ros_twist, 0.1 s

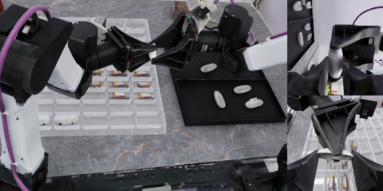R 301 8 180, 0 100 -1, 100 0 -3, 58. L 307 19 173, 48 -87 -4, 4 -3 100, 22. Camera -266 190 713, 61 -20 -77, -12 -98 16

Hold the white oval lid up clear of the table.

right_twist: {linear: {x: -0.010, y: -0.001, z: -0.012}, angular: {x: -0.02, y: 0.06, z: 0.07}}
right_gripper: {position: 0.047}
left_twist: {linear: {x: 0.010, y: -0.010, z: -0.010}, angular: {x: 0.01, y: 0.10, z: -0.01}}
left_gripper: {position: 0.000}
